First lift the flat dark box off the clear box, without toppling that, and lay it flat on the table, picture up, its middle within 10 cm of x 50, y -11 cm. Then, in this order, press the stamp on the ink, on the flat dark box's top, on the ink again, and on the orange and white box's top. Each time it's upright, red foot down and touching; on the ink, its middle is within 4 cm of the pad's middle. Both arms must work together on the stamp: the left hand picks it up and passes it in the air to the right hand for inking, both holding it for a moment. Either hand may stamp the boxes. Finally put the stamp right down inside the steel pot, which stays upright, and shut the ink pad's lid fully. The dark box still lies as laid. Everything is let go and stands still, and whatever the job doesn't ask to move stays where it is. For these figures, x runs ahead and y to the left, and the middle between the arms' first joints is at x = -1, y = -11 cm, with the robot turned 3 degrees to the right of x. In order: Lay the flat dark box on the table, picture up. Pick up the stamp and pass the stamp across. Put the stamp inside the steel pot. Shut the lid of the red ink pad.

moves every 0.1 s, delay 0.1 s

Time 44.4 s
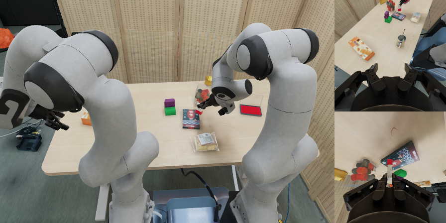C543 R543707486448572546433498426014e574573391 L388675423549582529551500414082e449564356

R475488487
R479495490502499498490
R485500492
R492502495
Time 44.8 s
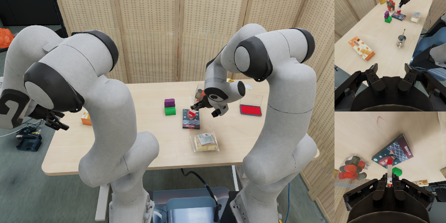C543 R535707483447571546433498426014e572573390 L388675423549582529551500414082e449564356

R498507497
R501509499
R501508499
R501507500
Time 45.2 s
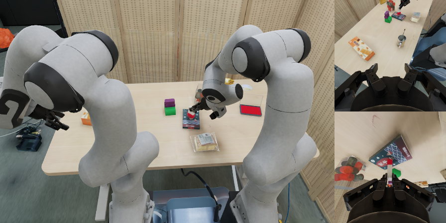C543 R533710483447572546433499425014e571574391 L388675423549582529551500414082e449564356

R500505500
R500502500
R500501500
R500502499
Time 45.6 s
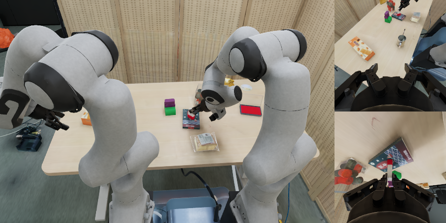C543 R533712483448572546433499426014e570575393 L388675423549582529551500414082e449564356

R500503499
R501504499
R501504499
R501504499
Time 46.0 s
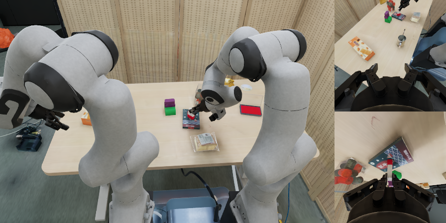C543 R533713483448572547433500426014e570575393 L388675423549582529551500414082e449564356

R501504499
R501504499
R501504498
R501504498
R501504498
R501504498
R502498498
R502493498
R511486500
R519478502
R533475504500501499490
R544472506
R545472503
